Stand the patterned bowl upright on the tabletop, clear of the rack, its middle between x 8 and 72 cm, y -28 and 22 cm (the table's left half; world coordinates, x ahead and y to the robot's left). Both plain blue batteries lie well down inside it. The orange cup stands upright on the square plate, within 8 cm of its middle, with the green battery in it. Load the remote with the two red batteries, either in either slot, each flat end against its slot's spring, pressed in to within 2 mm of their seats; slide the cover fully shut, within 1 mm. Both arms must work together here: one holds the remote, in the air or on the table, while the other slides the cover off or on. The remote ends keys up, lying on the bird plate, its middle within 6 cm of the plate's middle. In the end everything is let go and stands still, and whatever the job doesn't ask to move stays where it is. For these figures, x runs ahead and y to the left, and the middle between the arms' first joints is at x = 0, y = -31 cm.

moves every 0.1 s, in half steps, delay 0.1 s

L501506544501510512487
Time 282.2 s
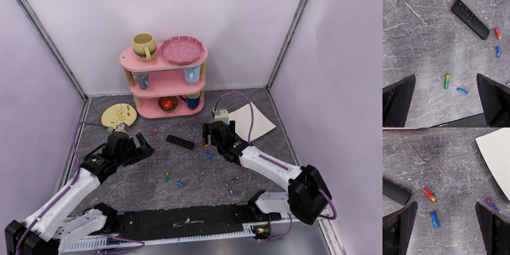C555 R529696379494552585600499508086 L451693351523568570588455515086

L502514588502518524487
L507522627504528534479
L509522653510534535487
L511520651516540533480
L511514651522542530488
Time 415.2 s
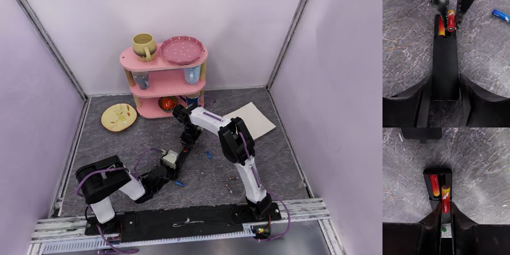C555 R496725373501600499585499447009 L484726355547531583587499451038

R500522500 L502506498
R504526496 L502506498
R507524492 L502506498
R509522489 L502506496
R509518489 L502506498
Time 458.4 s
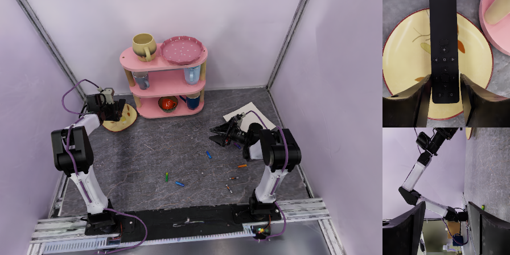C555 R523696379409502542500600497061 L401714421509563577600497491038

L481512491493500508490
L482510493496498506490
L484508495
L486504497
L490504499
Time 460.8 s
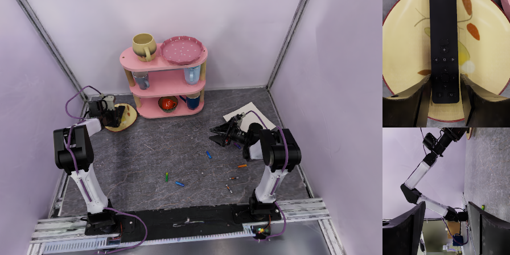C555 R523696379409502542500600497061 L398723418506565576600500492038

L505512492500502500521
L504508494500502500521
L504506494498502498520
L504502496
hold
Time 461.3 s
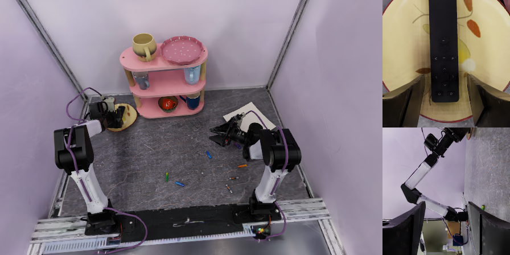C555 R523696379409502542500600497061 L398725417506564576600501492058

hold
hold
hold
hold
hold
hold
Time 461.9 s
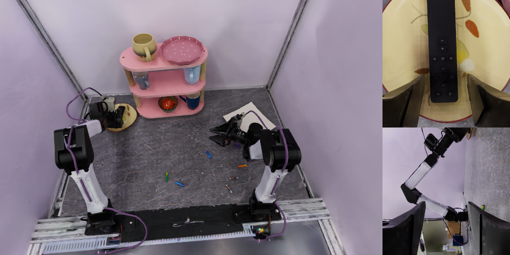C555 R523696379409502542500600497061 L399725417507564576600500491058

hold
hold
hold
L498496502
L498496504
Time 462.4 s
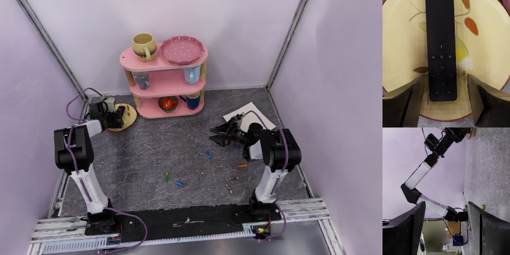C555 R523696379409502542500600497061 L399725417507566575600499491058

L498496504
L497468490
L496438478
L494410466
L493382459
L526378468499482484500
L564394477489466463500
L605422490476448444492
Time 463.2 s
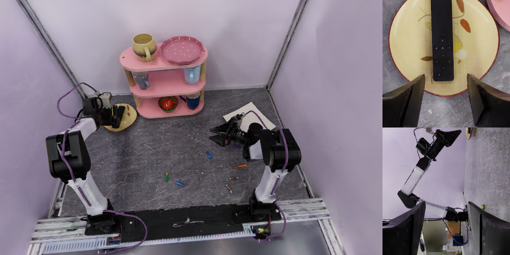C555 R523696379409502542500600497061 L400709412507565576600495495058

L631444493467434431492
L643462490461422427489
L637474492457412427494
L631494493455402429491
L629512495453398432495
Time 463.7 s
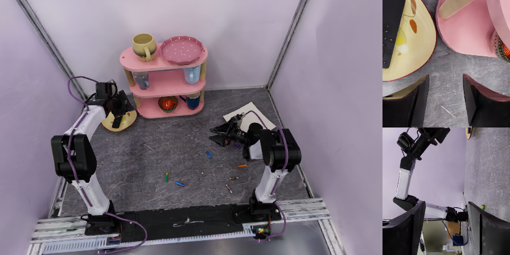C555 R523696379409502542500600497061 L428695415511572568585458531044

L631526493454394437492
L631526495458390441495
L630528501466386447491
L628530505469384452494
L606536508475394460493
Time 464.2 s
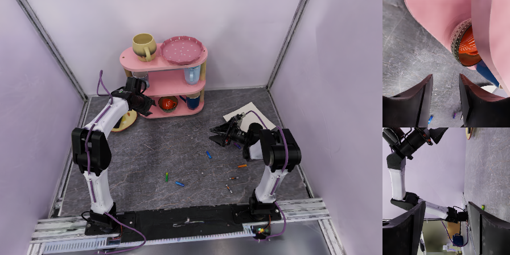C555 R523696379409502542500600497061 L459696416507583555537447576031

L582540506480404468500
L532534502485428483500
L498524502490450495500
L478514502494468502500
L476510504498478506500
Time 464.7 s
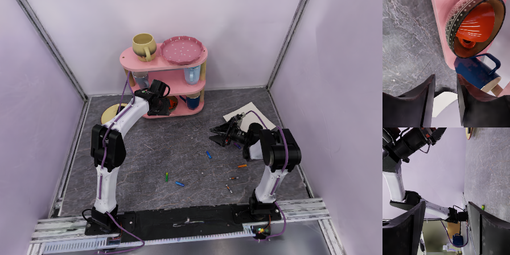C555 R523696379409502542500600497061 L473699416502587549500451587029

L480512503498484506500
L480516501497488508500
L484516499497492508500
L490512499498496506500
L494510500
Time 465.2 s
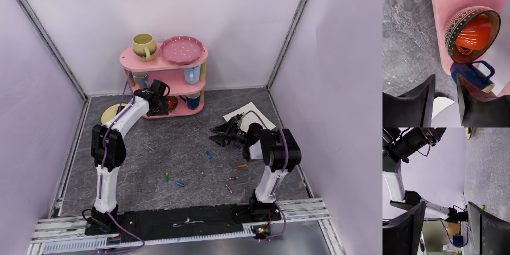C555 R523696379409502542500600497061 L471700417496587549495451587028

L498506498
hold
hold
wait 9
L499506514
L496514526
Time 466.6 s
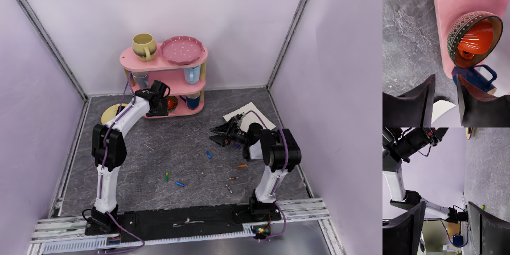C555 R523696379409502542500600497061 L470701417495588548496452588028

L495524536
L495534542
L498528532
L502524526
L506514525
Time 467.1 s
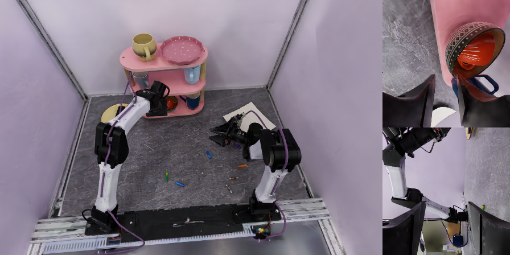C555 R523696379409502542500600497061 L468707420494589546496454588028

L506512527504500496500
L506510525
L504514522
L502512522
L502512522
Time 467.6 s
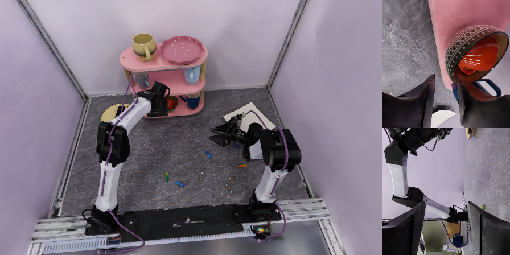C555 R523696379409502542500600497061 L469709422494588547496453588028

L502514524
L502512522
L503508520
L503504516
L503500514
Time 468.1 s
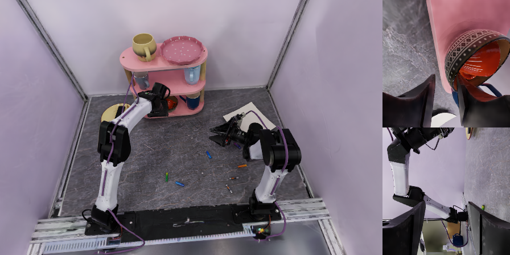C555 R523696379409502542500600497061 L469711423494588547496453588028

L503500514
L503500512
L503500512
L503500510
L501500508
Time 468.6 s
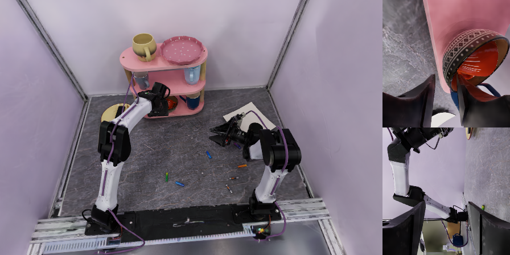C555 R523696379409502542500600497061 L469711425495588548495452588028

hold
hold
hold
hold
L500500500500500500472
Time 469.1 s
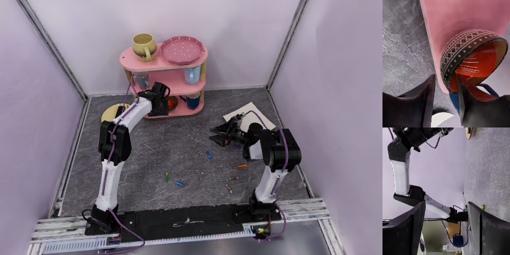C555 R523696379409502542500600497061 L469711425496588548495452588028

L500500500500500500472
L500500498500500500482
L502494502
L504484504
L504482504506498498500
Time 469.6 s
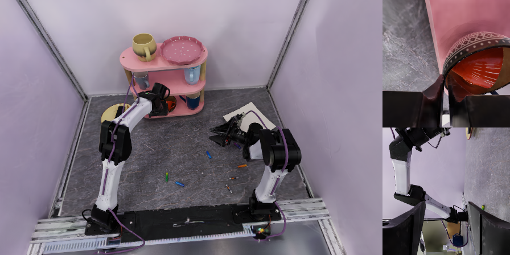C555 R523696379409502542500600497061 L469713424495589546496454589004

L504468494
L503454482
L501448456496504500497
L495442429488508499497
L495440405480514499497
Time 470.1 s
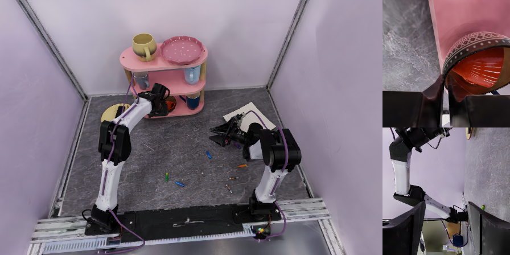C555 R523696379409502542500600497061 L468713422495590543496457590004

L496440391476518498497
L498442386474522498497
L498448384472522498496
L497456381470526498497
L495460377468528500496
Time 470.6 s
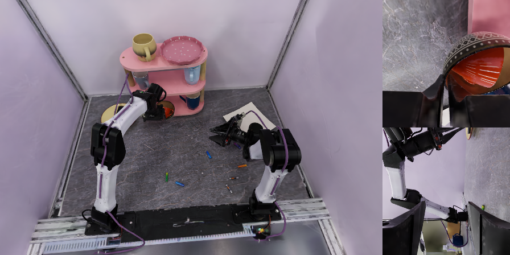C555 R523696379409502542500600497061 L466707405498596528504472596004

L483464380470544500496
L470464386474558502497
L457468401482574501497
L444470418488582499497
L437476433494588498497
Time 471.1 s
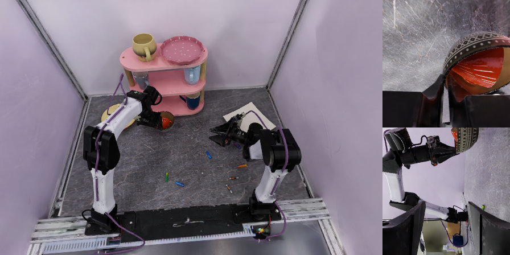C555 R523696379409502542500600497061 L461705389502599515534486593004

L436482441496592498497
L448490442496594498497
L456496443496596496497
L462504443496594494497
L462508445497594492497
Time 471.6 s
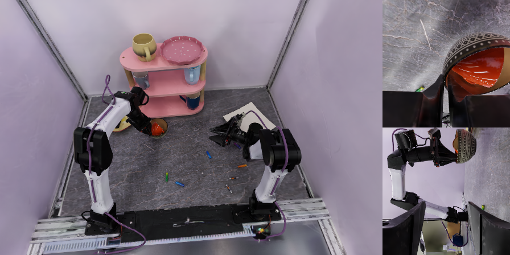C555 R523696379409502542500600497061 L448708383506599509574490566004

L464510449499592492497
L463510453501592490497
L479502462501568490497
L492490469499544490497
L504480476499524490497
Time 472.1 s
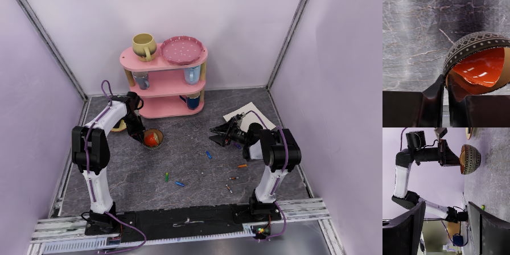C555 R523696379409502542500600497061 L440713378508600504595491529004

L510478479499514490497
L510478479497508490497
L512478477497506490497
L510478479497504490497
L506484478494502494497
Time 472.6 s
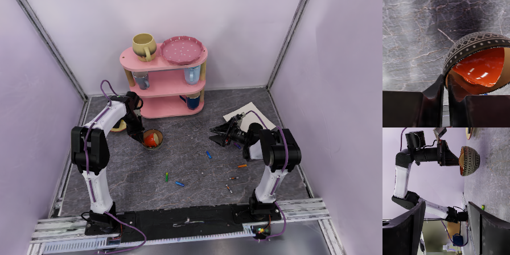C555 R523696379409502542500600497061 L441711378512599506597487523004

L501492482494500496497
L499504488494500500497
L499508492
L498506498
L498504502
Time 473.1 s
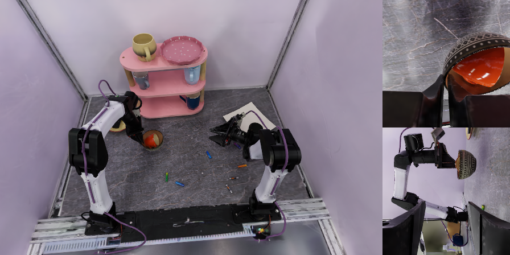C555 R523696379409502542500600497061 L442710376514599503596486522004

L500504502
L500504502
L500504502
L500504502
L500504502
L500504502
L500504502
L500504502
L498504502
L498504502
L500504502
L500504502
L500518502502500502497
L500532502504500504497
L500542500506500504497
L502540504508500505497
L503532510510500503497
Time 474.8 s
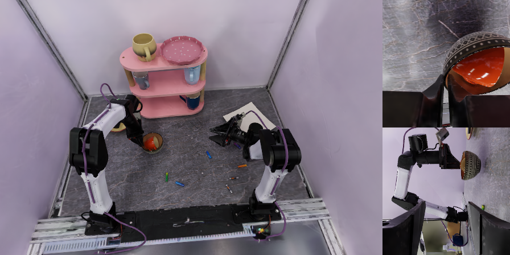C555 R523696379409502542500600497061 L440716374511599502597488522004

L505524514510500501497
L507512515508500499497
L507512513508500501497
L505512512506500500497
L505512510
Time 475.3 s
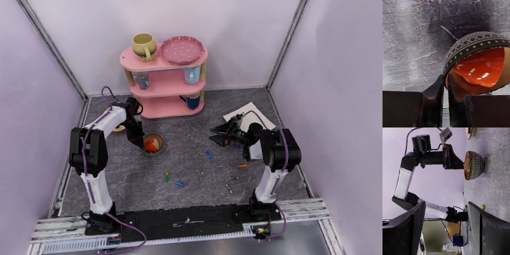C555 R523696379409502542500600497061 L440718374512599504597488522004

L505512510
L505512510
L505512510506500500523
L503510508504500500523
L504510506504500502520
L502504502
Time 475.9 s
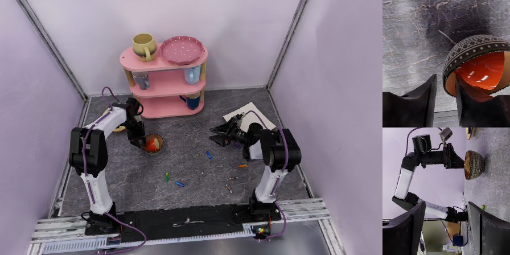C555 R523696379409502542500600497061 L441719376512599507597486522026

hold
L498504496
L498504496
L498502496
hold
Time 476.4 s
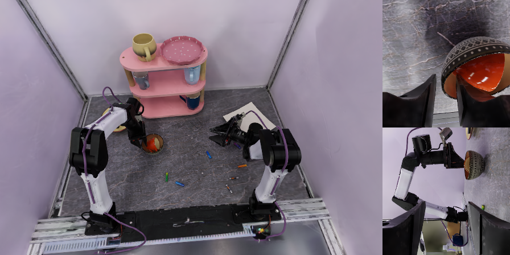C555 R523696379409502542500600497061 L441719376511599507597487522026

hold
hold
R456492499498500496493 L496472496
R412482496497500490493 L492442493
R372482495495500482488 L486414493
R361486502494504473492 L482392495
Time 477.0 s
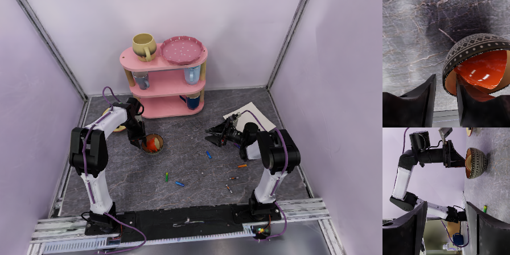C555 R511693376407503538503600498053 L441716375511599505597488522026

R369512515492512465487 L451386482
R374538519487516459492 L420388464
R376562519490514451488 L387396452
R378570517492512447492 L372402447
R382584520498510444488 L411428459500506498500
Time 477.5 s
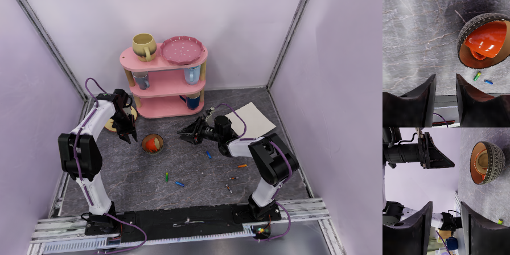C555 R482690375408518536520598501035 L428700372510599507596489526026

R389602516498508440493 L454452471500510498500
R411608514500506444492 L489470483500512496500
R431600511502506448500 L503478490502510496500
R469578512501506462500 L502478494504508496500
R495556514500506474500 L502478496504506496500
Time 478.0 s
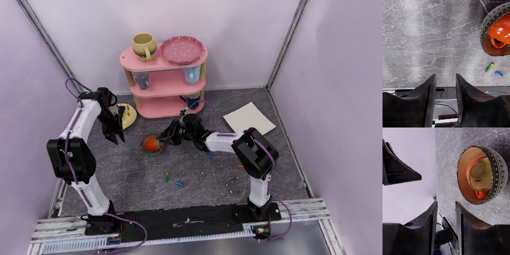C555 R461701375416540536544590504025 L421697368510599505596489524026

R509538513499506484500 L502478498504504496500
R509528515499506488500 L502480500504502496500
R505524512499504492500 L502486502
R505522510499504492500 L500494500
R503518510498502494500
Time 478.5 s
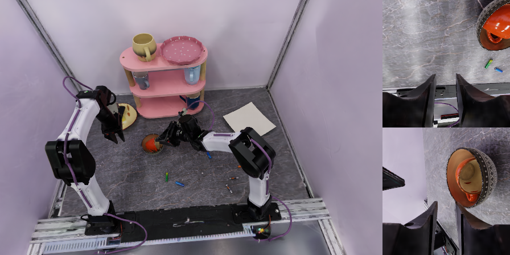C555 R462704375419545537549587503025 L422694368512599506597487522026

R504514506
R502506506 L500504502
R502500504
R502498504
hold
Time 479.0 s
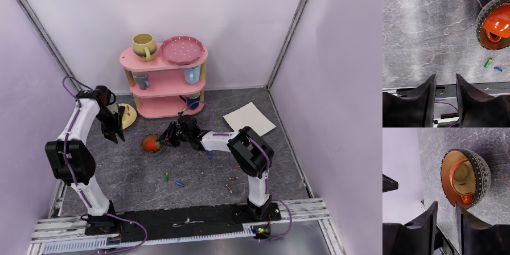C555 R462706376420547537551586503025 L422693368512599506597487522026

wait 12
R488510505
R475524510500498502500
R465532515
R461530519
R469512512
R467496510506498504500
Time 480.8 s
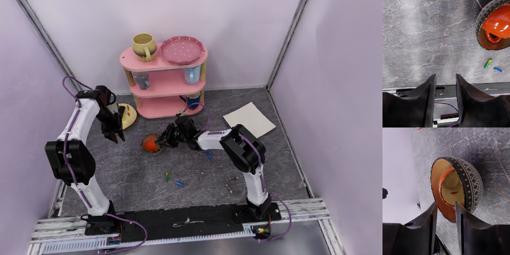C555 R459714379421549536553585501025 L422694368512599507597487522026

R466494506504498504500
R464498505
R472502500
R476504496
R476500496
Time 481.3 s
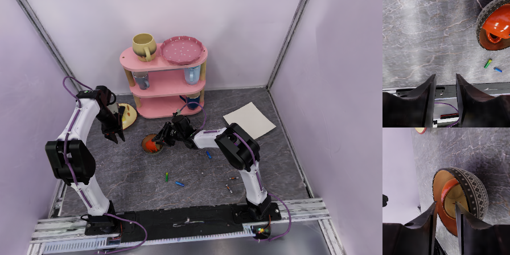C555 R455714381420548536552585502024 L422694368512599506597487522026

R474502498
R472504498
R472504498
R478504496
R484504493
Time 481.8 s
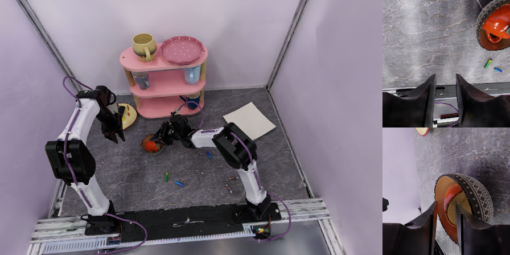C555 R452715383419547537551586503024 L422694368512599506597487522026

R489504491
R491504489
R491504489
R491504489
R491504491
R494504494
R498502498
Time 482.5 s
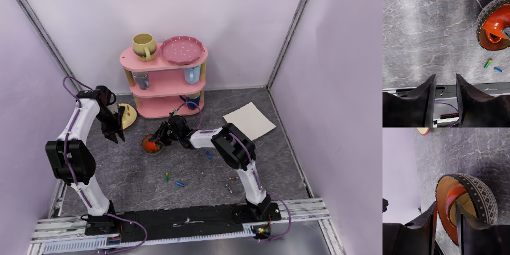C555 R451715382419546536551586504024 L422694368512599506597487522026

hold
hold
hold
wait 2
R502502500500500500475
R502502500500500500475
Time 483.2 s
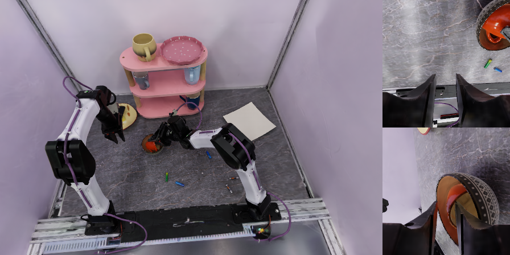C555 R451715382419547537551586503015 L422694368512599506597487522026

R502502500500500500485
R502500498500500500495
R502500498500500500494
R502500500500500500494
R502466498
R502432498
R502400500
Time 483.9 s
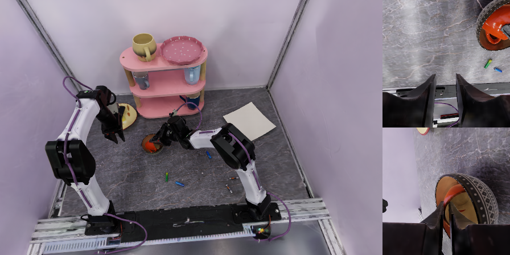C555 R451715382420547536551586502006 L422694368512599506597487522026

R504370500
R537350513510504497494
R568344525517508491494
R614370538522514480494
R643398552524518472494
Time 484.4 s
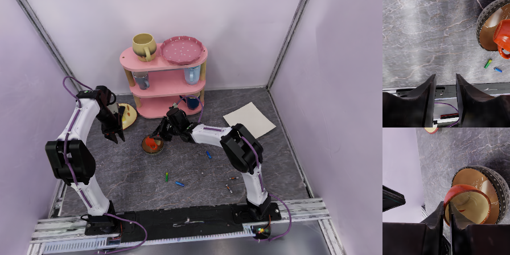C555 R456700382424552538557582502006 L422694368512599506597487522026

R662428560523520464494
R668452556521520457494
R667468546517516453494
R666474540515514453494
R666474540513512453494
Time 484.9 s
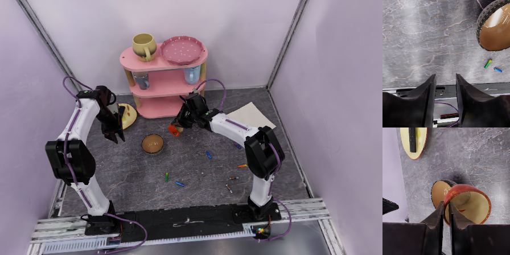C555 R485694394444564552575566500006 L422694368512599506597487522026

R667472542513510453494
R665470544511508455494
R665472544509508455494
R663480542507506454494
R662486540503504454494
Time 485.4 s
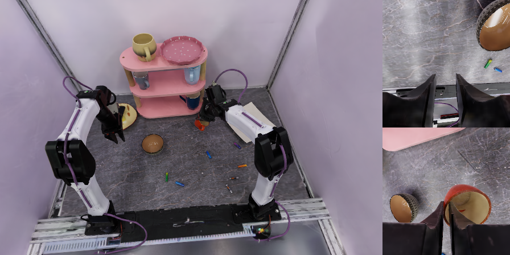C555 R515696403468576557590543494006 L422694368512599506597487522026

R660498538499502454494
R660510540495502454494
R658530539489500453494
R658544536483500453494
R654546533481498457494
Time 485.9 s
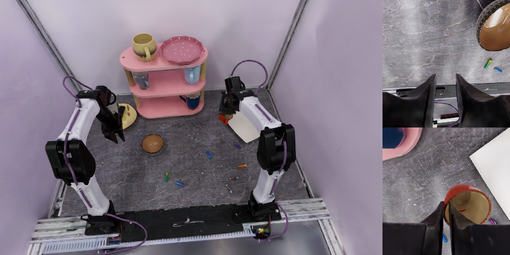C555 R544700412490583555597519489006 L422694368512599506597487522026

R650542533481498459494
R630532526485496465494
R611526520486496469494
R593524515486494475494
R589520516488496477494
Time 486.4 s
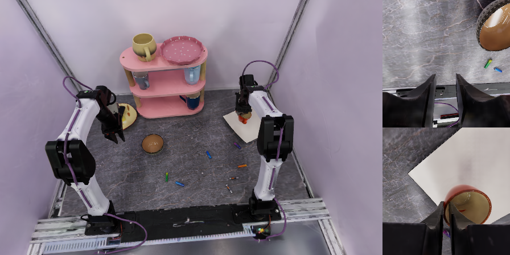C555 R567709418507589546599499487006 L422694368512599506597487522026

R563510511491496483494
R540500501495498488494
R527490494497498492494
R518482495498500494494
R516482497
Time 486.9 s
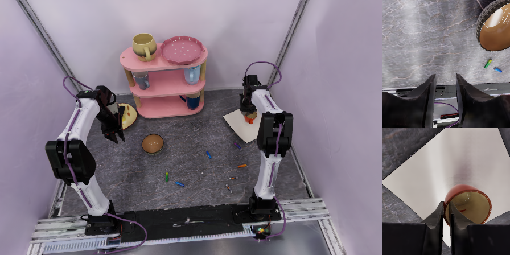C555 R573713420510590543599494489006 L422694368512599506597487522026

R516482497
R512486497
R508492495
R506496494
R504496498
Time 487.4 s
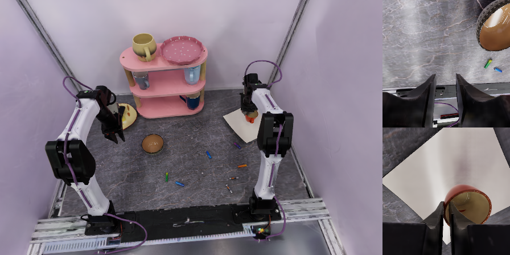C555 R574712419512590542599492490006 L422694368512599506597487522026

R504494500
R502494502
R500494504
R500494504
R498494504
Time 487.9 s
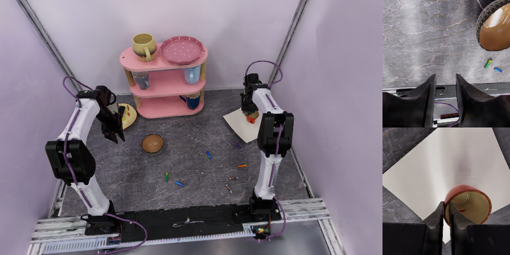C555 R575711419512590541599491489006 L422694368512599506597487522026

R498496502
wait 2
R500512502498500500494
R502526504494500500494
R502536506492500499494
R504546506490500499494
R502556502490500499494
R502556498492500499494
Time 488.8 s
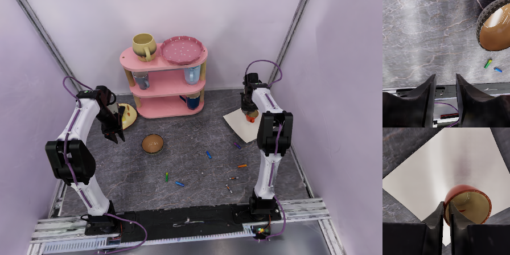C555 R575714421512591540599491489006 L422694368512599506597487522026

R502542498
R502536498
R502536496
R502538494494500498494
R503538492492500497494
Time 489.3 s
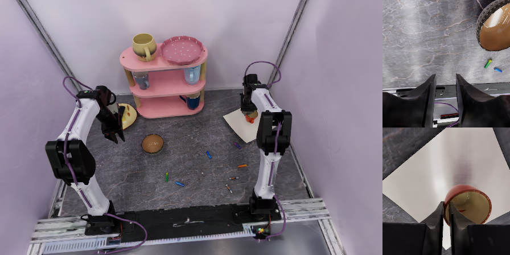C555 R575714421512590541599491489006 L422694368512599506597487522026

R503538492492500499494
R501536492492500499516
R501528492494498500516
R500514496498500500515
hold
